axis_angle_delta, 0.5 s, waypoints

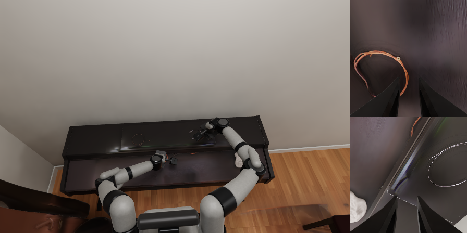R 513 -253 196, 0 1 -100, 86 51 0, 23. L 438 52 31, 17 0 -99, -96 25 -16, 23. Camera -97 -18 1318, 57 -3 -82, -7 -100 -1

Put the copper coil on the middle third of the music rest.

right gripper: 2.4
left position: -0.1 0.1 -0.3; rotation: -0.58 -0.18 -0.79 0.5; gripper: 2.1
